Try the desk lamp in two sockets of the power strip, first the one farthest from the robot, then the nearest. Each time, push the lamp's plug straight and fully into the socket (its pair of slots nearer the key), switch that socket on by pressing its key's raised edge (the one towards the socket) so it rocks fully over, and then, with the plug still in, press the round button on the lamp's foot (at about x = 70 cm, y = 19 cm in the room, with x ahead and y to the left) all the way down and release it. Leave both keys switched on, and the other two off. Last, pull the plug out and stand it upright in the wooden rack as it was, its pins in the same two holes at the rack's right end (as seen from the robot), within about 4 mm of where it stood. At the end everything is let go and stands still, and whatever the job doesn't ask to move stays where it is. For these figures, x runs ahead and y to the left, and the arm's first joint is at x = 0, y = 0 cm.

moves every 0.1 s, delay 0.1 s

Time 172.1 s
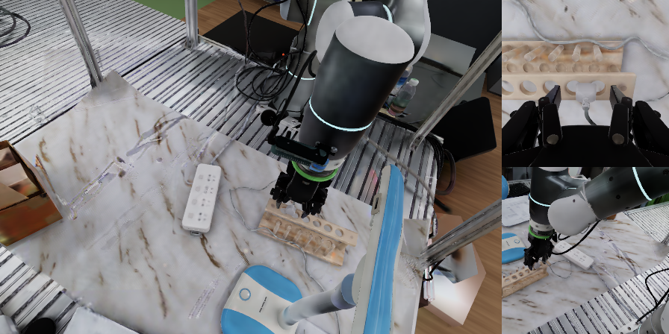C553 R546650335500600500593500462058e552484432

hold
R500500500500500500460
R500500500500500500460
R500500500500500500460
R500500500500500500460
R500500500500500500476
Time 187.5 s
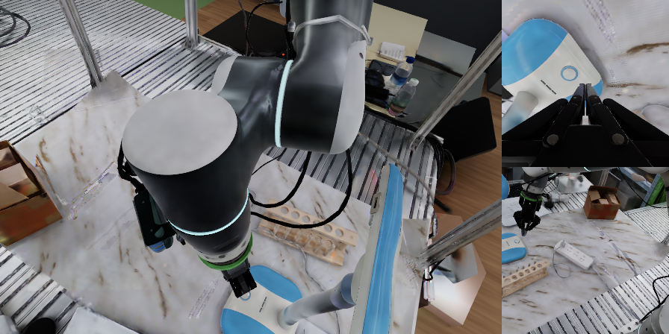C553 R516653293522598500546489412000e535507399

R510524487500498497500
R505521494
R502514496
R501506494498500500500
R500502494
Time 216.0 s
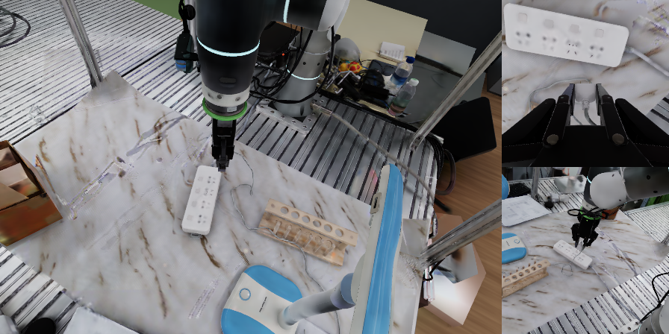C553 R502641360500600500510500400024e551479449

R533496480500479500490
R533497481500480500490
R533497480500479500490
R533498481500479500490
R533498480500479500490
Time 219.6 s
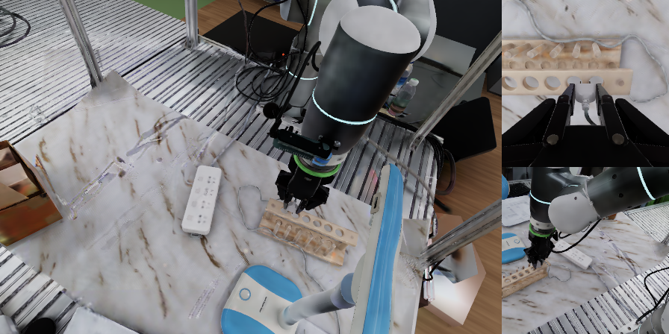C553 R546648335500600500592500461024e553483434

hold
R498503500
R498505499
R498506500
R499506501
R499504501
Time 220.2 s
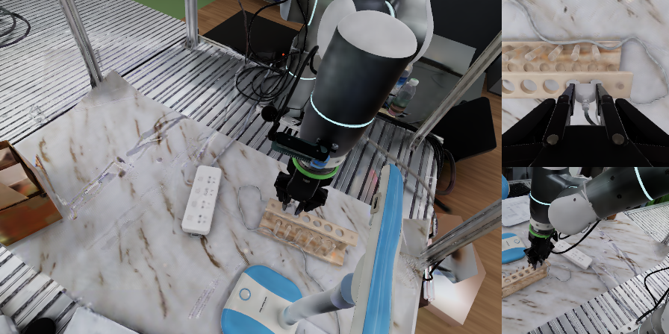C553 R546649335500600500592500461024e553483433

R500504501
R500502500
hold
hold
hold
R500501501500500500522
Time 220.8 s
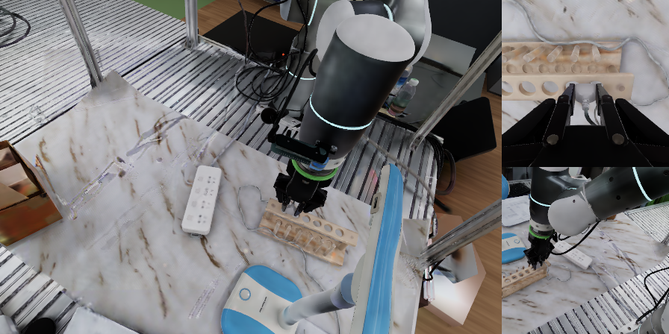C553 R546650335500600500592500461024e553483432

R500501501500500500522
R500501501500500500522
R500501501500500500515
hold
hold
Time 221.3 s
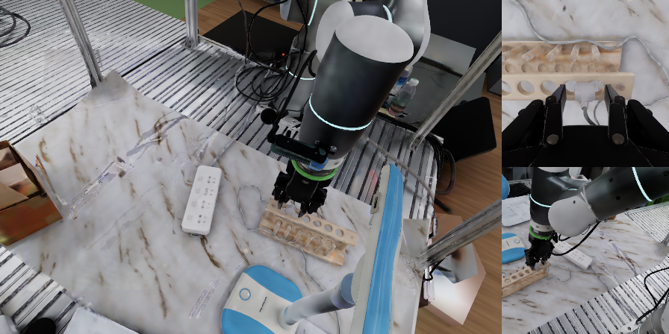C553 R546650335500600500592500461046e553483432

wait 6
R500493496499499500522
R500487491498499500522
R500470493498500500540
R501456497498500500536
R503453510499500500528
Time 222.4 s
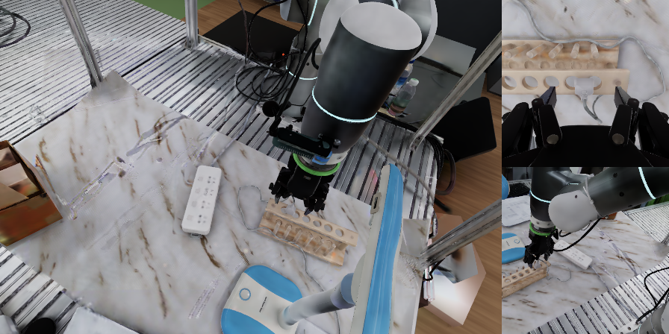C553 R546644335500600500593500462073e553482436

R504457525500500500517
R503475519
R501490506
R501500502
R501501503
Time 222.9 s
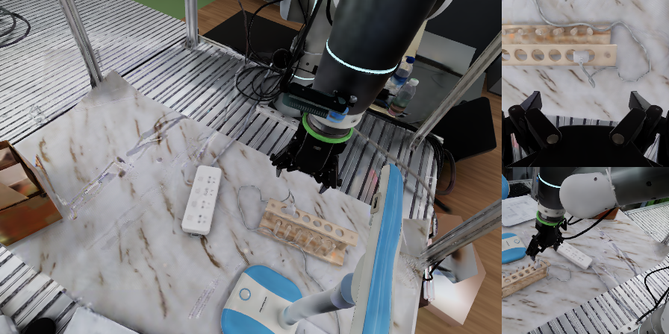C553 R547631341499600500593500462096e555479450

hold
hold
hold
hold
hold
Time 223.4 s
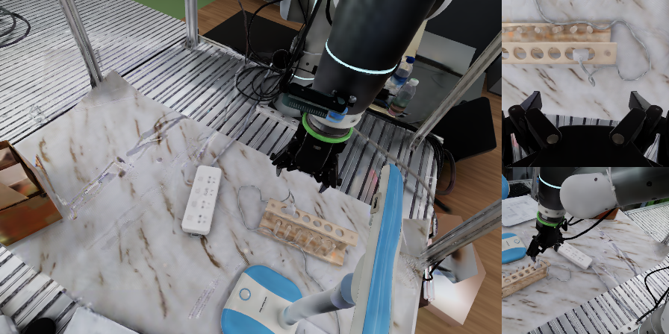C553 R547631342500600500593500462096e555479450

hold
hold
hold
hold
hold
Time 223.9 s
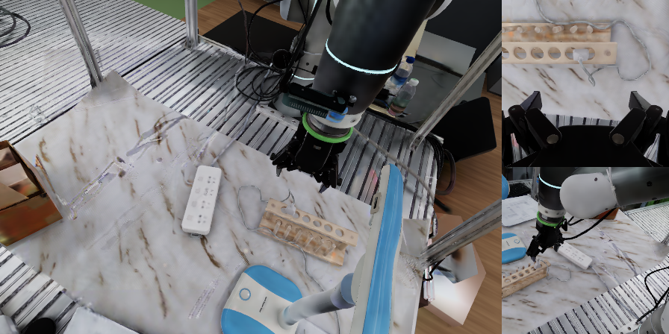C553 R547631342500600500593500462096e555479451

hold
hold
hold
hold
hold
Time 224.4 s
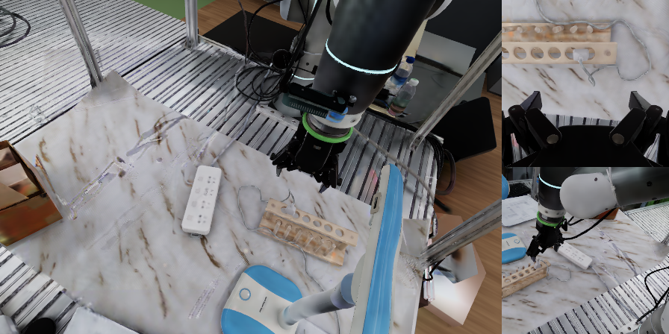C553 R547631342500600500593500462096e555479451

done
